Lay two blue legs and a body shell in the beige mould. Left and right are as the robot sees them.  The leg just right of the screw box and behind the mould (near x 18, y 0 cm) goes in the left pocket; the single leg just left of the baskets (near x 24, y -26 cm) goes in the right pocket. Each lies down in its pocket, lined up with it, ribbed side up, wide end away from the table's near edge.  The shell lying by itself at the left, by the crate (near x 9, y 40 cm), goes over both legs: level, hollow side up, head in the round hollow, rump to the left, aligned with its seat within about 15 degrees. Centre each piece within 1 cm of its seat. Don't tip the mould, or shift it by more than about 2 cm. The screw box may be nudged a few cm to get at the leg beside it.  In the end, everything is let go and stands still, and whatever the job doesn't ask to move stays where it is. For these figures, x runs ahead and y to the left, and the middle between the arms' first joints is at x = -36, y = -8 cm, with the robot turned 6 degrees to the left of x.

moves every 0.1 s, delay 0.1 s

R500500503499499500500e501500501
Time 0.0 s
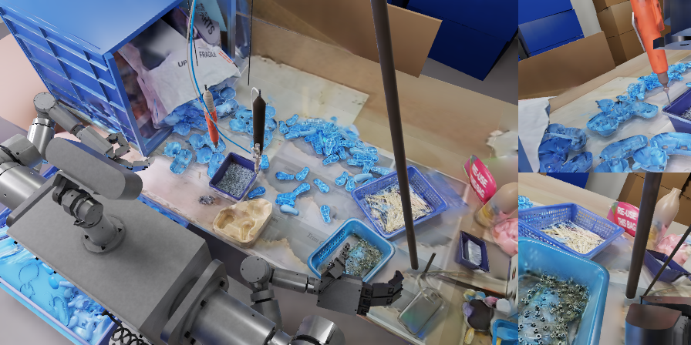C554 R567743344549534580425471559124e502744276 L384742456548537579586499448129e314729410

R500501514498495500500e505501503
R499503528495490501500e509501505
R497503541492486500500e514501508
R494504552490482499500e519501511
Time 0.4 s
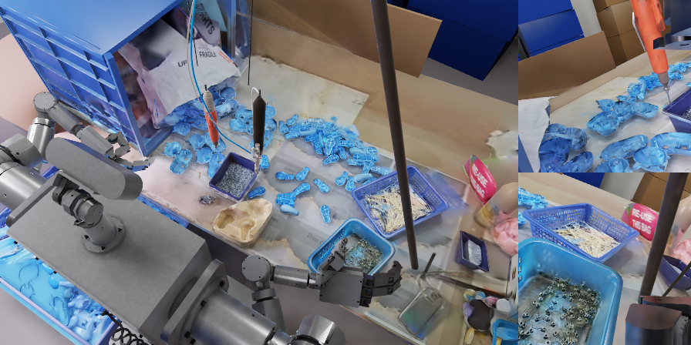C554 R566744352541539583419473553124e504744277 L384742456548537579586499448129e314729410

R490505560488478499500e523500513
R485506566485475498500e526499514
R479508570483472495500e529497516
R474510570481471493500e532495518
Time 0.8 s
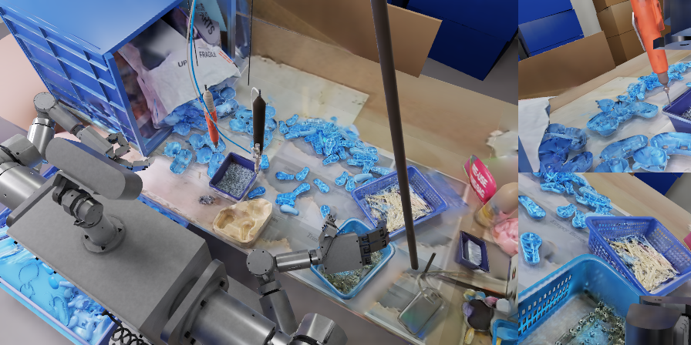C554 R561746378514555582405484527124e514744283 L384742456548537579586499448129e314729410

R469513567479470491500e534493519
R466515562479468488500e536490519
R465518554479468486500e537488519
R466521545478469485500e537484520
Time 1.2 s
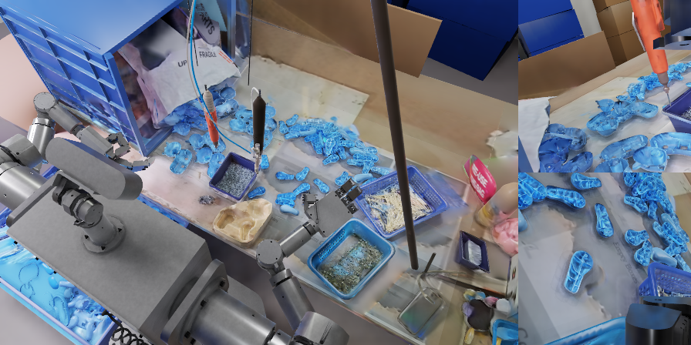C554 R546753405491578561401502484124e528740291 L384742456549537579586499448129e314729410

R469523537479470483500e537481520
R474524528480470482500e537479519
R481524519481472482500e536476517
R487522512482473483500e535474516
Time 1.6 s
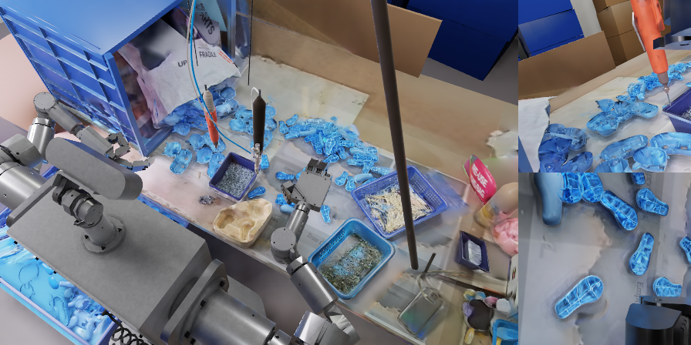C554 R533763420494595530421514440124e543733299 L384742456549537579586499448129e314729410

R493520506484475484500e533473514
R499517501486477485500e531472512
R504513497487479486500e528471510
R507508495489481488500e526472508
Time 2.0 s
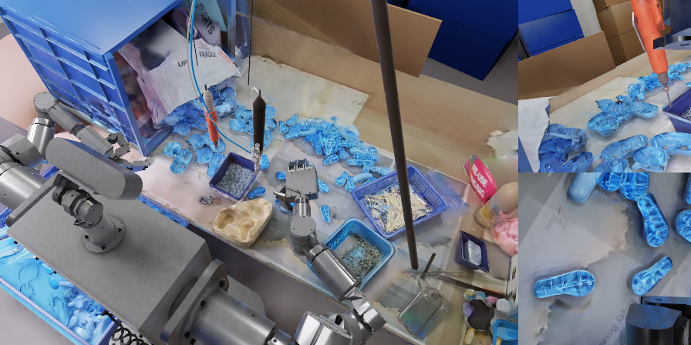C554 R530771421511599508452513413124e556722304 L384742456549537579586499448129e314729410

R509504494492483491500e523473505
R510501493493485492500e520475504
R512499493495488493500e517477503
R510497495496490496500e514480502
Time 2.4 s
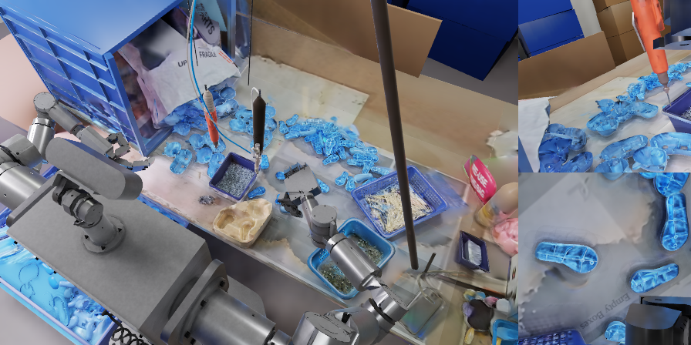C554 R533773419525597502477508403124e565711307 L384742456549537579586499448129e314729410

R510496496497492495500e510484502
R506496497498495498500e507488501
R504498498e504493500
R503500499e502496500
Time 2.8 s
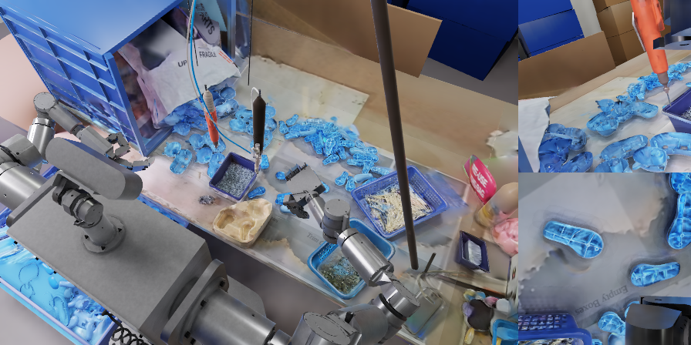C554 R536772417529596501487505401124e569705307 L384742456549537579586499448129e314729410

hold
hold
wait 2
R506500499500500499494 L505500497495495502495
R512500498500501499494 L511500495490490503495
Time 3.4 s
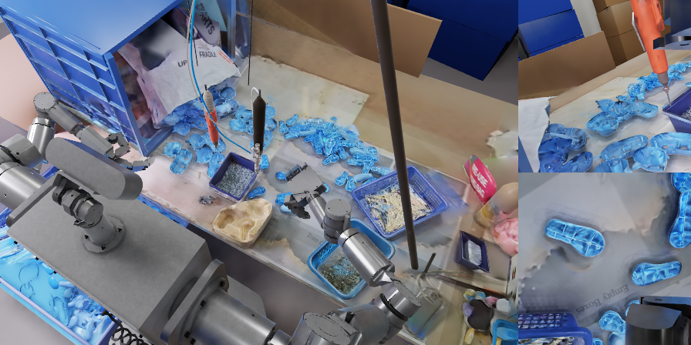C554 R536772417530595501487505401120e569705307 L385743456547538579586499450125e314729410

R509500499 L509499496494493501500e491499494
R509500498500501500495 L508499496494493502500e486496494
R512500498500501500494 L510501494490489504500
R510500499 L509499496494493502500
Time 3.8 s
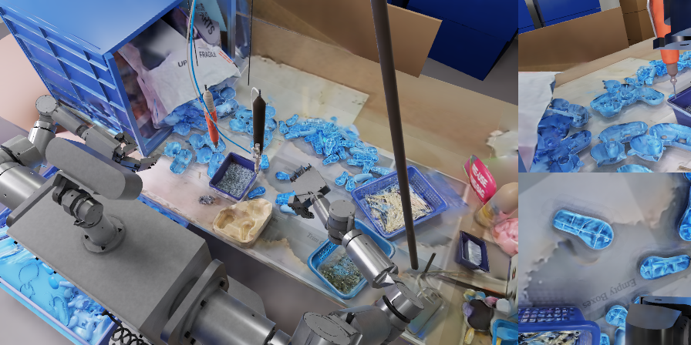C554 R540772416531595501487505401111e570705306 L388743454534550579592497462122e313730407

R509501498500501500496 L509499496494493502500
R512500498500502500495 L511500495491489503500
R509500499 L508499497494493502500
R509500499500501500495 L508499497494493502500e502502498
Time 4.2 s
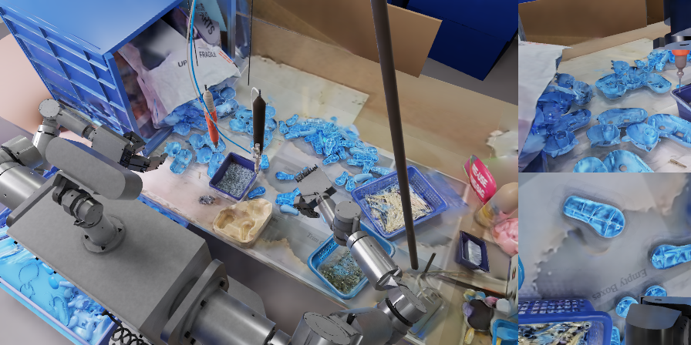C554 R545772416531595500485505401103e571705304 L393743452523560577597497474122e315732405

R513500498500501500495 L511500495491490503500
R510500498 L508500496494493502500
R509501498500501500495 L508499496494492502500
R512501498500501500495 L511500495490489504500
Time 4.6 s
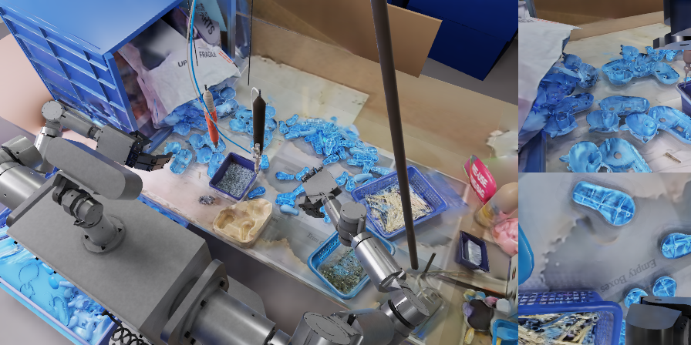C554 R549772415531595500483505402096e572704303 L396743450511569572599498486122e317733404

R509501499 L509499497494493502500
R507502499500501500500 L509499497494493502500
R509505498 L511500495490490504500
R507504498 L508499497494493502500
